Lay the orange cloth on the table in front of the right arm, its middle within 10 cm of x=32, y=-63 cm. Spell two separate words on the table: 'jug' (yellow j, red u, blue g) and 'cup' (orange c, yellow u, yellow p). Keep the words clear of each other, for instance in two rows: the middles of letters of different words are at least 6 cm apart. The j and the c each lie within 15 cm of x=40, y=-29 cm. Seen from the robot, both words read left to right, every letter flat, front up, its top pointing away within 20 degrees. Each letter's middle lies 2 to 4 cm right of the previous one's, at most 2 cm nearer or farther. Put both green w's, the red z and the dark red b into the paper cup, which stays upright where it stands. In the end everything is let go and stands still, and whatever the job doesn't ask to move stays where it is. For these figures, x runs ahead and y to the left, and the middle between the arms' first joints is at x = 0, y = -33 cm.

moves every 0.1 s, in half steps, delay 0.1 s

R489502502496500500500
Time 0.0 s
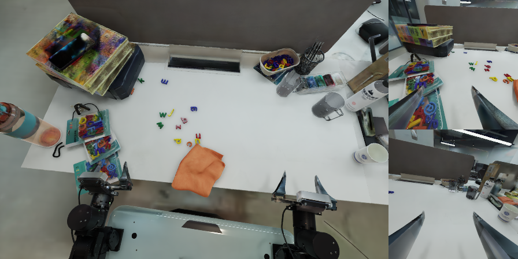C569 R582647267517505598597482484088 L429655281504520598600499496088

R478502502490500503500
R457500505480500503495
R441500507472502506495
R419504510463502507491
R406506511456504509493
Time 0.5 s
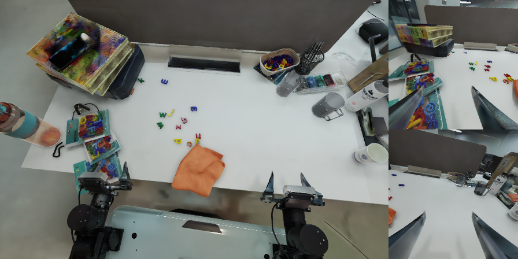C569 R569648269511522597598481493082 L429655281504520598600499496088

R393510510451504511489
R387514510448504512492
R381522508446502513490
R381528508444500513493
R379540507443498515490
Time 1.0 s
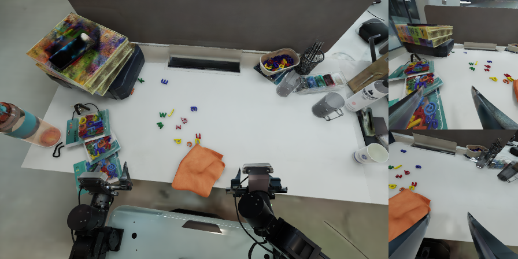C569 R540650272507561579599486503066 L429655281504520598600499496088

R380546505444496513493
R388556502448494512491
R395562500451494511494
R423550498463496507494
R448536497474498505500
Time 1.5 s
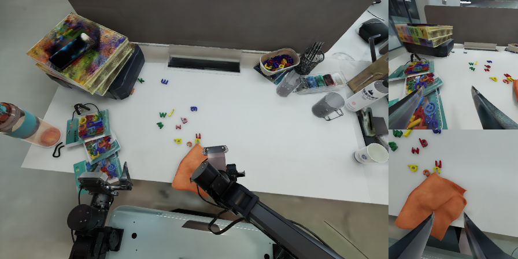C569 R513661275497588548599498511052 L429655281504520598600499496088

R478516496488500504500
R493504495
hold
hold
hold
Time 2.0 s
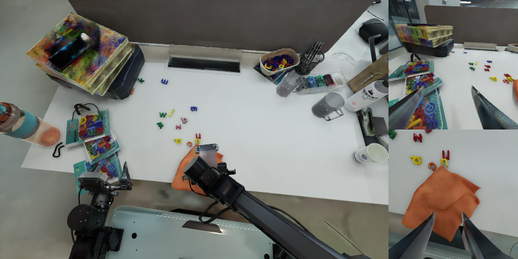C569 R508664274495591541599501511050 L429655281504520598600499496088

R496518509
R494538521
R490562526
R491572524
R492558514
R495540507
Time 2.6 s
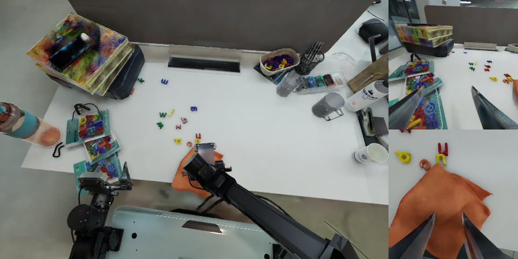C569 R507676278495592540600501510050 L429655281504520598600499496088

R507518503
R517512500
R542510497
R566512495496500494500
R592512501496500494500
